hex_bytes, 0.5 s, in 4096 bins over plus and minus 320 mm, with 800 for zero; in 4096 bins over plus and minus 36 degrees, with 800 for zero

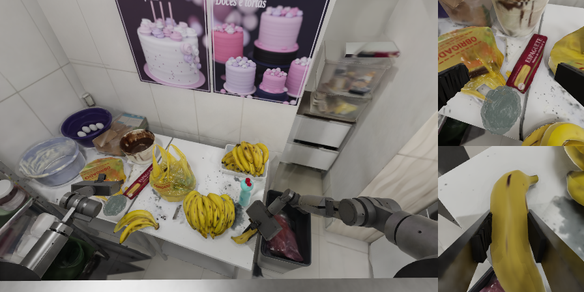R 139 1062 355, -55 77 -33, -51 0 86, 32. L -532 883 552, -1 71 70, 100 3 -2, 96. Base. Camera 1087, 0 75 66, 100 0 0

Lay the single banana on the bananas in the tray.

8067BA7C782E7BA823B278177FE7E48027F97F9006800800800
